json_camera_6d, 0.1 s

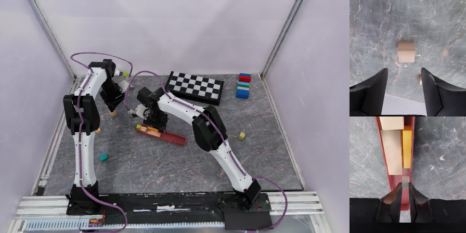R -63 65 1006, -13 51 85, 33 -79 53, 11. L -327 -52 1060, 6 53 85, 58 67 -46, 53. Camera 906, 0 -57 -82
{"right": {"position": [-0.063, 0.065, 1.006], "rotation": [-0.936, -0.346, 0.065, 0.326, -0.786, 0.526], "gripper": 0.011}, "left": {"position": [-0.327, -0.052, 1.060], "rotation": [0.813, -0.518, 0.266, 0.579, 0.674, -0.459], "gripper": 0.053}}

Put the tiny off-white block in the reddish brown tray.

{"right": {"position": [-0.062, 0.065, 1.008], "rotation": [-0.934, -0.352, 0.070, 0.334, -0.783, 0.525], "gripper": 0.004}, "left": {"position": [-0.327, -0.052, 1.060], "rotation": [0.813, -0.518, 0.266, 0.579, 0.674, -0.459], "gripper": 0.052}}
